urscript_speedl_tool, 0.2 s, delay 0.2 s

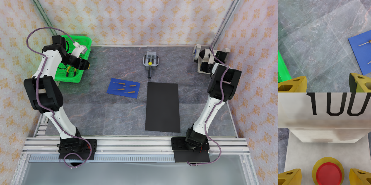R 460 882 693, 12 75 64, 98 0 -19, 48. L -325 750 618, 41 82 39, 83 -16 -54, 43. Camera 928, -1 87 49, 100 1 0

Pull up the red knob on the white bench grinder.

speedl(in_tool([0.036, 0.003, -0.026, -0.01, 0.08, -0.03]), a=5) # right
rq_move(255) # right
speedl(in_tool([0.061, 0.159, 0.113, -0.58, 0.29, 0.69]), a=5) # left
rq_move(166) # left
